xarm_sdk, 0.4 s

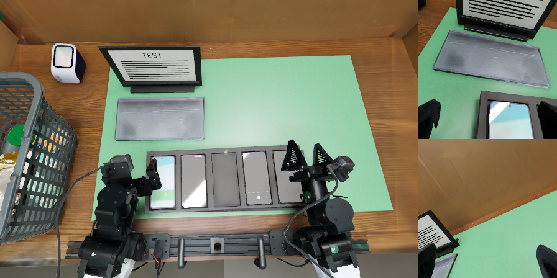R 246 -230 193, 100 4 0, 4 -88 -48, 95. L 222 228 139, 88 -2 -48, 6 -99 15, 95. Camera 66 32 791, 33 -1 -94, -3 -100 0
right.set_servo_cartesian([246.0, -230.0, 193.1, -89.5, -61.6, -88.3])
right.set_gripper_position(850)
left.set_servo_cartesian([222.4, 228.2, 138.8, 163.0, -59.9, 18.2])
left.set_gripper_position(850)

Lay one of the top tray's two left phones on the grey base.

left.set_servo_cartesian([213.8, 212.9, 132.1, 173.1, -45.7, 9.3])
